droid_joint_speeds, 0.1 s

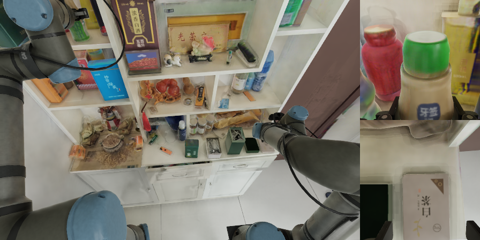R joints -107 -107 -116 -39 93 -13, 488 -582 68, 17 -2 -98, -7 -100 0, 88. L joints -77 -89 -70 -43 88 1, 657 306 740, 92 16 -34, 17 -99 0, 61. Camera -44 -18 972, 64 -4 -77, -8 -100 -2

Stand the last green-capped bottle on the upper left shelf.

[0.00, 0.00, 0.00, 0.00, 0.00, 0.00, 0.00, 0.00, 0.00, 0.00, 0.01, 0.00, 0.00, 0.76]
